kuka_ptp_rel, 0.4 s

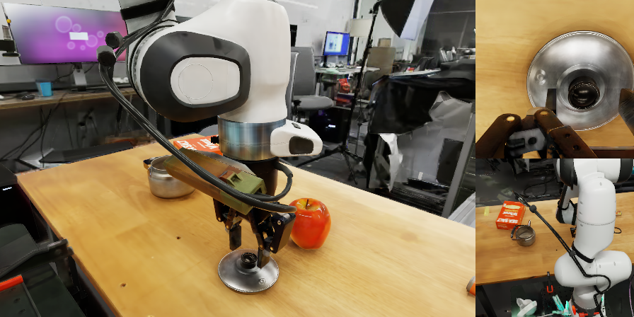R joints -2 17 -7 -150 13 168 -23, 419 -83 38, 1 -1 -100, -3 100 -1, 50. Camera 140 -332 338, 66 66 -36, 71 -71 2

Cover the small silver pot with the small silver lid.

PTP_REL {A1 -0.38, A2 0.69, A3 0.48, A4 0.10, A5 0.40, A6 0.62, A7 -0.32}
GRIP(50.0)
